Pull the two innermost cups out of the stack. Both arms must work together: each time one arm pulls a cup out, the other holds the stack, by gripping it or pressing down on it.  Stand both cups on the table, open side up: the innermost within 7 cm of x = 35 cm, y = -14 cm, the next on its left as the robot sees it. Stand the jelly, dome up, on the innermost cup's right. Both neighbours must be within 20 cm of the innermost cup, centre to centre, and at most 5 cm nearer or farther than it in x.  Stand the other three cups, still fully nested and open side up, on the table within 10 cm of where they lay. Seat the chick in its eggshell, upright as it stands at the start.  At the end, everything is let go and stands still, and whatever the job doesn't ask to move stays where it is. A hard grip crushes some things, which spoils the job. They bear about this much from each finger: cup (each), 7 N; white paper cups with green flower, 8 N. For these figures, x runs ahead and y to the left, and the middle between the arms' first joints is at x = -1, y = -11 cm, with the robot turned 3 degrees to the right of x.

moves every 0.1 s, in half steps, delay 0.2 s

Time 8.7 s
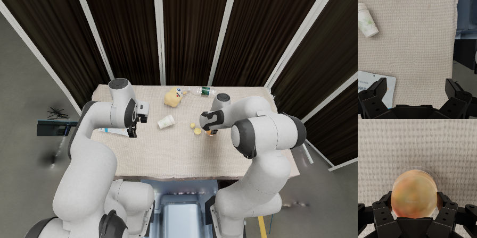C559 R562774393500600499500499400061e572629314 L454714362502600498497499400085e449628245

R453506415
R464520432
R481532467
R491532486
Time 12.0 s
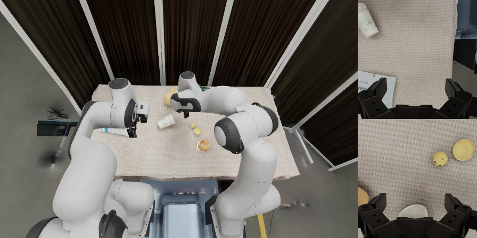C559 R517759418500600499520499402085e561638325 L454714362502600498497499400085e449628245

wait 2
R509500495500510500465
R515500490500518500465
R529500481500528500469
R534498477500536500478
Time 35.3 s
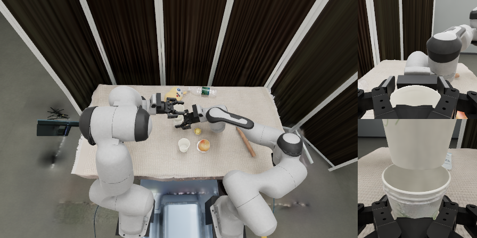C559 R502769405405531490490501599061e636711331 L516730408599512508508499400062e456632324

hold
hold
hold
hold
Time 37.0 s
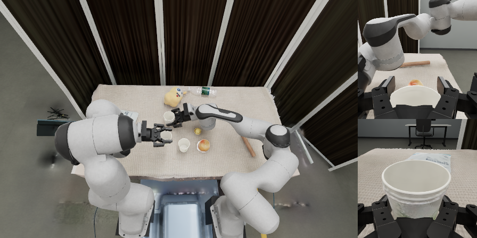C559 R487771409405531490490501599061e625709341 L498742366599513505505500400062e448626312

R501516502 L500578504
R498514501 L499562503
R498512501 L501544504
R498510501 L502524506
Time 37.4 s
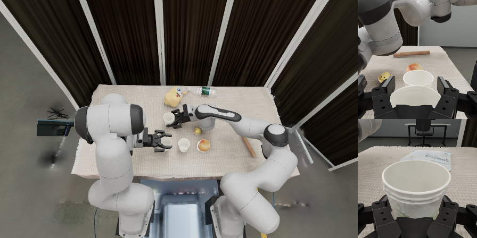C559 R487774410405531490490501600061e624709342 L498759366599513505505500400062e451636329

R498508501 L501516504
R500508500502498499519 L499508503499500498518
R500504500500498500519 L498502501499500498518
R500502500500500500516 L501498502502500499515
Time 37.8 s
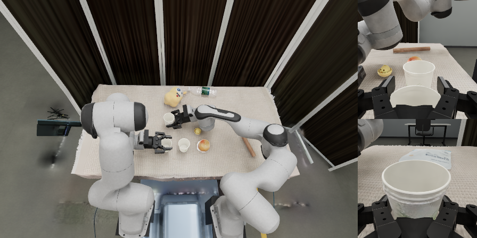C559 R487776410405531490490501600063e623710342 L498765366599513505505500400063e451641335

R500502500500500500507 L500498500500500500506
hold
hold
hold
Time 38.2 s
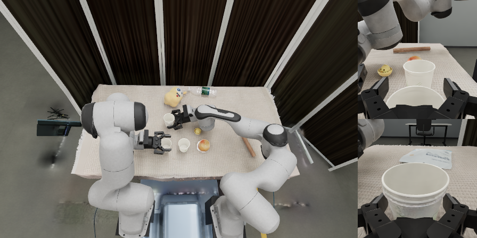C559 R487776410406531490490501599080e623710342 L498765366599513505505500400080e451641336

hold
hold
hold
R514496503 L496482500
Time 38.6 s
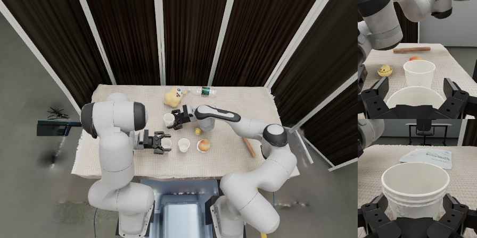C559 R487776409406531490490501599080e624710342 L498765366599513505505500400080e451641335

R527490505 L494464500
R546482504 L465450498
R555476503 L438452495
R556474502 L419464494
R554476501 L421472495
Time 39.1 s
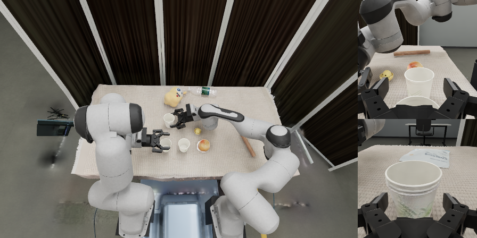C559 R494774411405531490490501599080e627709340 L494758366599513505505500400080e448636330

R541480502 L443484496
R530484501 L459488498
R513492500 L482494498
R502496499 L494498500
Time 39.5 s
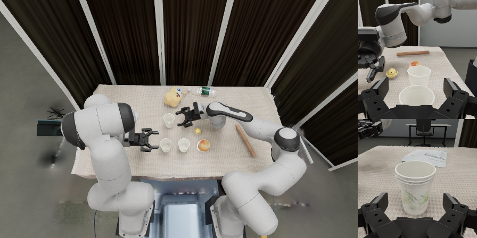C559 R504770412406531490490500599080e633705335 L480753366599513505505500400080e443634326

R497498497
hold
hold
hold
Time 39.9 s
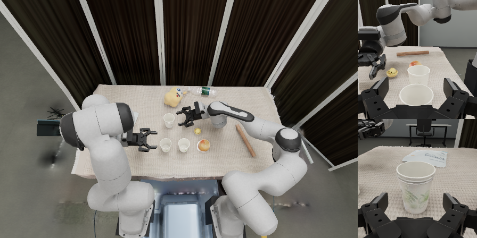C559 R505769412406531490489501599080e633705334 L478752365599513505505500400080e442634325

hold
hold
hold
hold
hold
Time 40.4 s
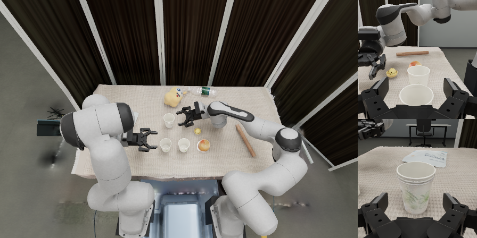C559 R505769411406531490489501599080e633704334 L478752365599513504505500400080e442634325

hold
hold
hold
hold
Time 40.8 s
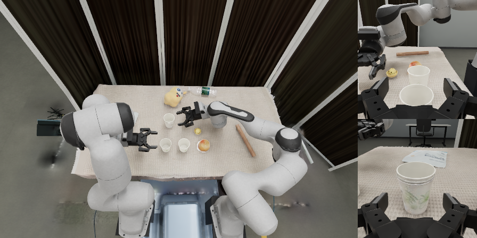C559 R505769411406531490490501599080e633704334 L478752365599513505505499400080e442634326

hold
hold
hold
hold
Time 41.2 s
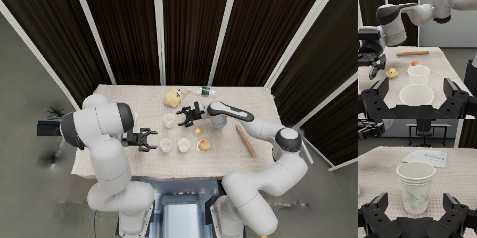C559 R505769411406531490489501599080e633704334 L478752365599513505505500400080e442634326

done
